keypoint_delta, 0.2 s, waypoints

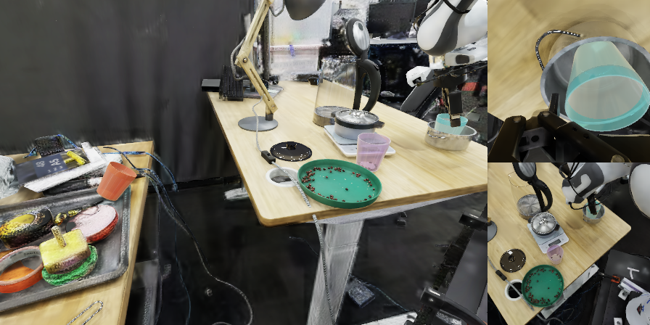R 618 277 736, 31 94 -16, 46 0 89, 89. Camera 350, 0 49 87, 100 1 0

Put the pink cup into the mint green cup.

R497475495502500503498501495
